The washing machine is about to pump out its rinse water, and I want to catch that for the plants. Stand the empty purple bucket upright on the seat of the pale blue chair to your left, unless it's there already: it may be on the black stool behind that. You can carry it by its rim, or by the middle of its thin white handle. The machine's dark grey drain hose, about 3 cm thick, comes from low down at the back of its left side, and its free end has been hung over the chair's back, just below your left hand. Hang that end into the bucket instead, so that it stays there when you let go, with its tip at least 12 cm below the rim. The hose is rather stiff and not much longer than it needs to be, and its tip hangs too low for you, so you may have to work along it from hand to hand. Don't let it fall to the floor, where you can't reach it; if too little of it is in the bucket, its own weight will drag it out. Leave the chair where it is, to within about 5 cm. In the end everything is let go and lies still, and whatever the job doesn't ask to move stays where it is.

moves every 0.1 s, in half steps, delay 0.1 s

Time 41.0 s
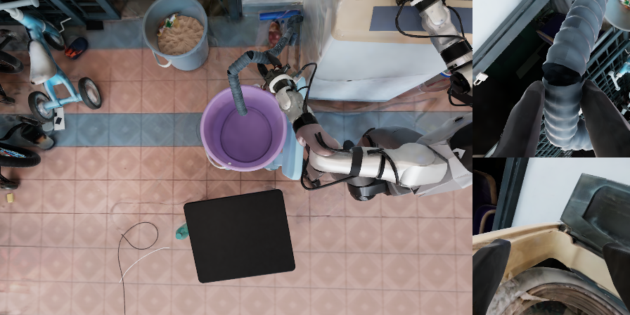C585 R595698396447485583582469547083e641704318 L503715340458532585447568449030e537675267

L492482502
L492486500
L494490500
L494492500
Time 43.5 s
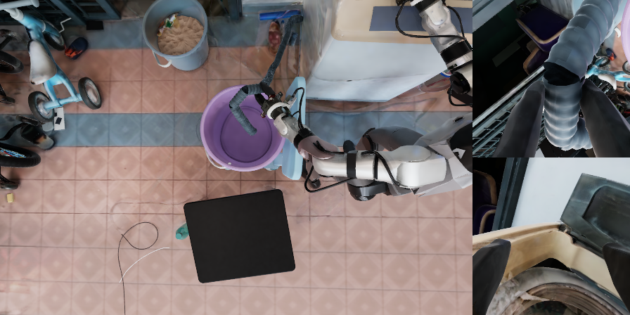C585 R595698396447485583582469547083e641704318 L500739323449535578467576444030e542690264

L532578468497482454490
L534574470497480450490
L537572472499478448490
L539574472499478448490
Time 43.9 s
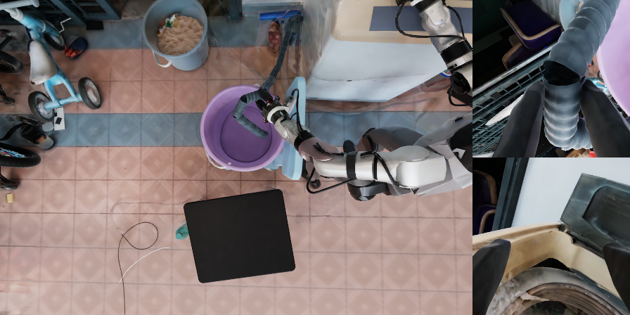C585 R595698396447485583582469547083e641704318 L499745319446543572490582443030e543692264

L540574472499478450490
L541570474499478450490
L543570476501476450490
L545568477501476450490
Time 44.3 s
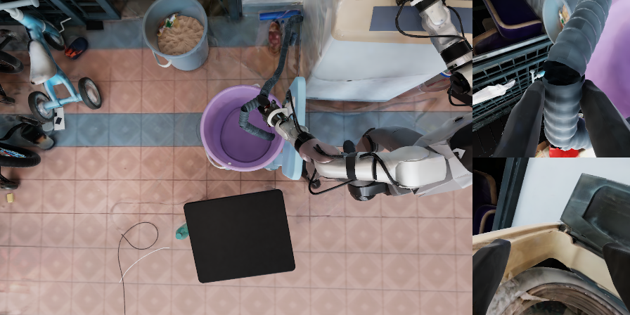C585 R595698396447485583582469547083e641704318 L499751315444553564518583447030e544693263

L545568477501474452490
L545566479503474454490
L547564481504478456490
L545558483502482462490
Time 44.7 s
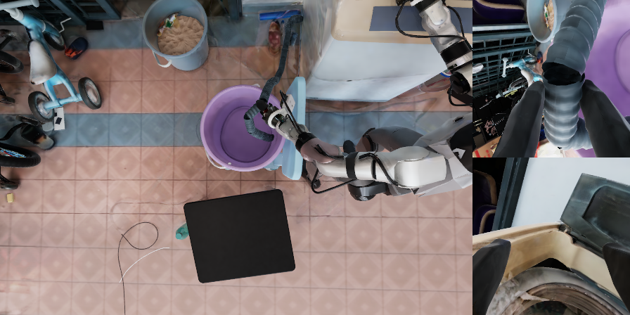C585 R595698396447485583582469547083e641704318 L500757312445562555545578457030e545695264

L545554485502486466490
L543546490499494474490
L544544492499496476490
L544544492499496474490
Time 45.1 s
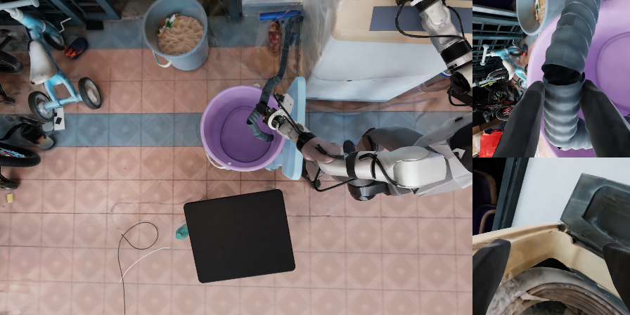C585 R595698396447485583582469547083e641704318 L501760310446568550559573465030e547697265

L543546490500492472490
L544544494502492472490
L542538496501498480490
L542532502499506484490
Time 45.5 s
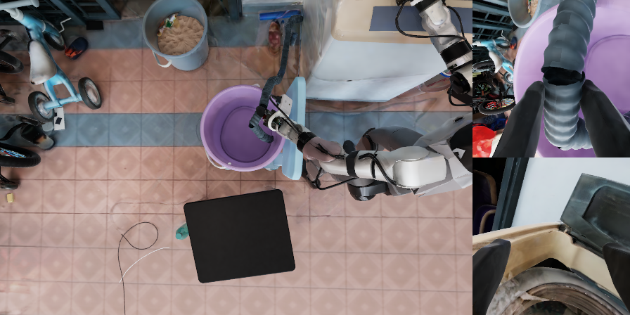C585 R595698396447485583582469547083e641704318 L501763308448572546568567472030e548698266

L540528502499510488490
L540528502499510488490
L540528504499510488490
L540528502499510490490
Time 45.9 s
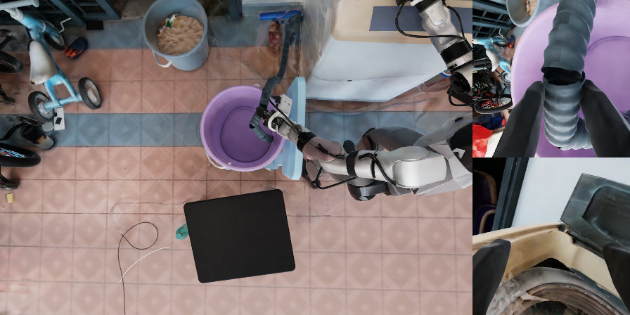C585 R595698396447485583582469547083e641704318 L502764308449573546570566473030e548698266

L532524502498508492490
L522516501498506494490
L514508501
L504502500
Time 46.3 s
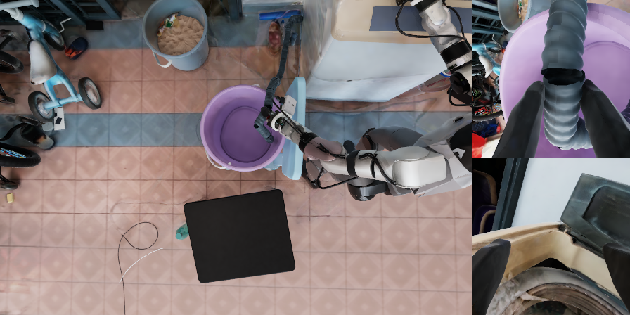C585 R595698396447485583582469547083e641704318 L506767309453575548571564470030e549699266

hold
L496500496
hold
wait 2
L500500500500500500534
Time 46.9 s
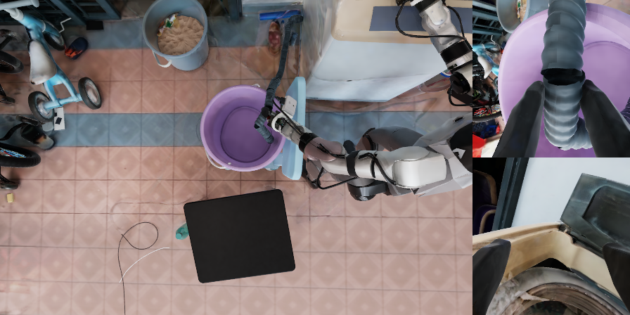C585 R595698396447485583582469547083e641704318 L506767308454575547571563469030e549699266

L500500500500500500534
L500498502500500500527
L500498502500500500507
hold
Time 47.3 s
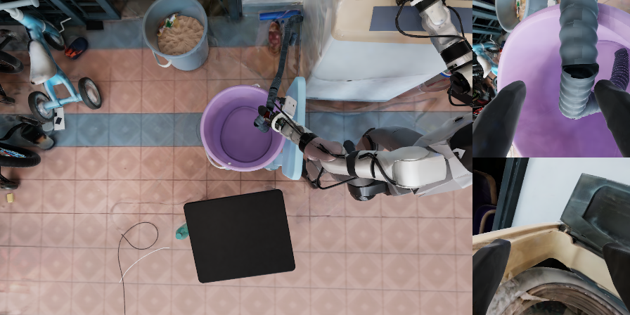C585 R595698396447485583582469547083e641704318 L506767308454575547571563469062e549699266

hold
hold
L512470491504496498513
L525440479506492496513
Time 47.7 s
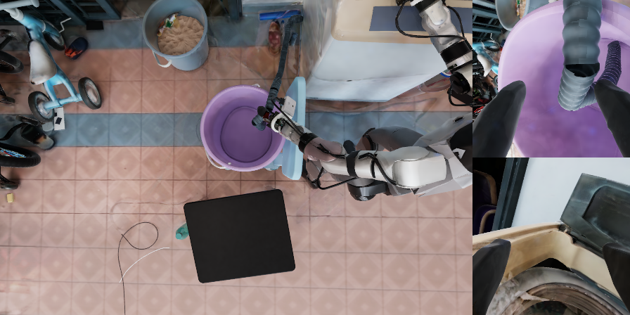C585 R595698396447485583582469547083e641704318 L506766307453575546571563469065e548698264

L525424481511484489510
L542434504517480479500
L522436501521472477505
L510434493521468477500
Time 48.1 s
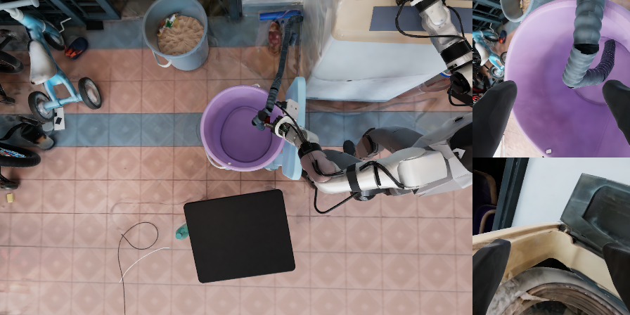C585 R595698396447485583582469547083e641704318 L508756301453576544578560480078e542689252

L504432494523468477500
L506432496523468477500
L504452506517480485500
L503470512512490493500
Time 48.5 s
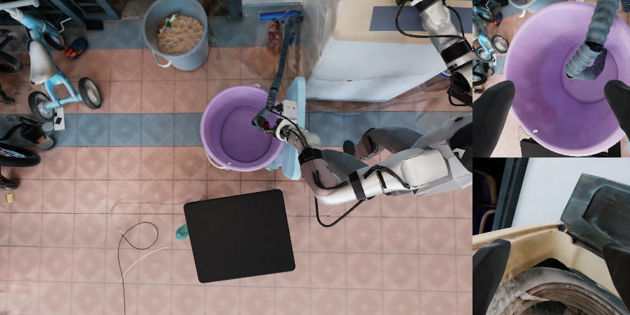C585 R595698396447485583582469547083e641704318 L508746298454578542587550501080e540682246

L501488512506498500500
L498490508
L498492506
L498492508
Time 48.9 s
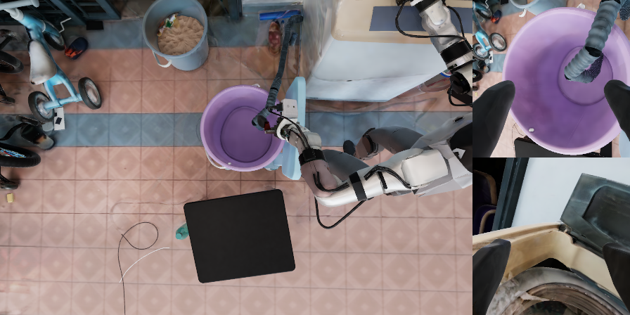C585 R595698396447485583582469547083e641704318 L509744298455578543588548504080e540681246

L498494506
L498496502
L500498502
hold
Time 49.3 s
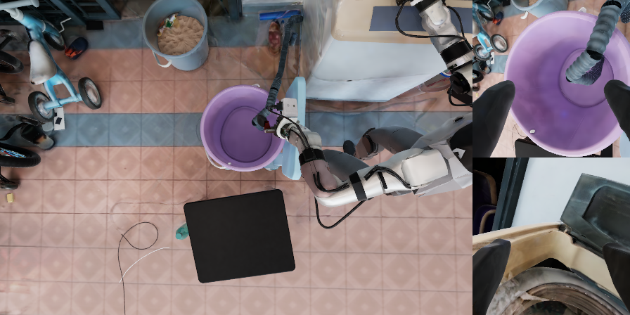C585 R595698396447485583582469547083e641704318 L509743299454578544587549505080e540681246

hold
hold
hold
hold
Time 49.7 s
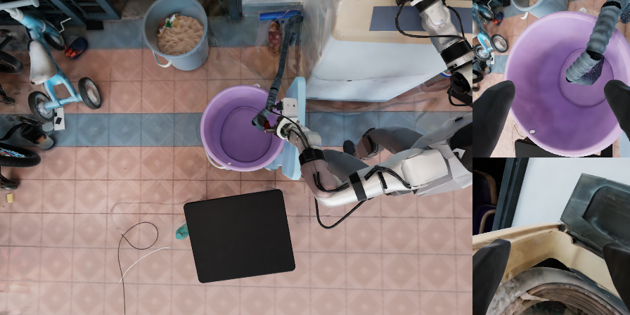C585 R595698396447485583582469547083e641704318 L509743299454578544587549505080e540681246

hold
hold
hold
hold
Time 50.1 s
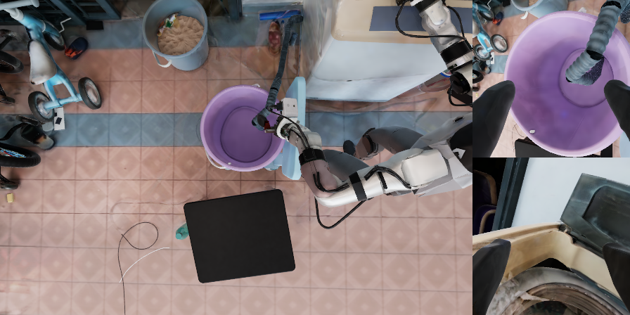C585 R595698396447485583582469547083e641704318 L509743299454578544587549505080e540681246

hold
hold
hold
hold
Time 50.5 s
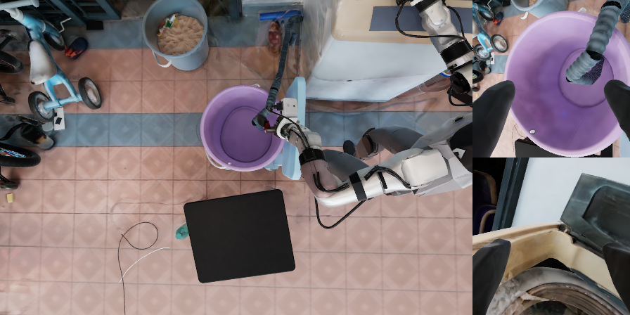C585 R595698396447485583582469547083e641704318 L509743299454578544587549505080e540681246

done
